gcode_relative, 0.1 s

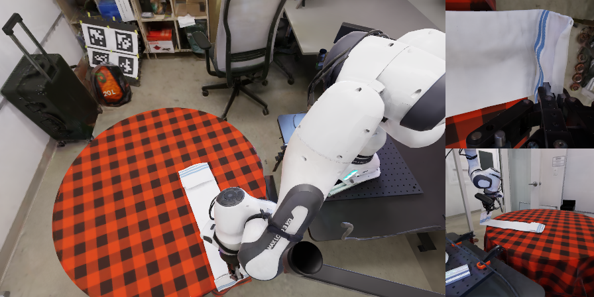R 494 360 85, 0 44 -90, -27 86 43, 5. Camera 528 390 896, -4 -53 -84, -100 8 0

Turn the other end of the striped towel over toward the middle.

G91 G1 X0.0 Y0.0 Z0.0 A0.0 B0.0 C0.0 S0.0
